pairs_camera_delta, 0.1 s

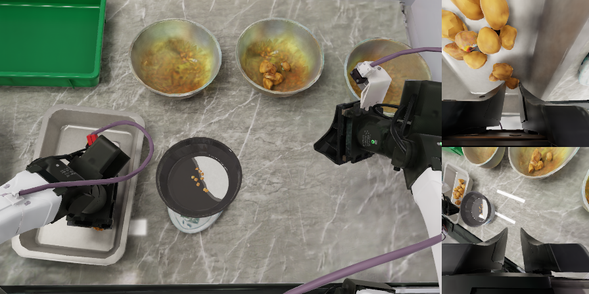R 190 -14 761, -54 -26 80, 84 -23 49, 29. L -237 140 820, -6 22 97, 99 10 4, 27. Camera 848, 8 -37 -93

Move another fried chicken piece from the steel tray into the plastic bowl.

R: position x=+0 y=+0 z=+0 grip=+1 | L: position x=-1 y=-11 z=-36 rotation rx=-0.7 ry=-1.4 rz=-0.6 grip=-2
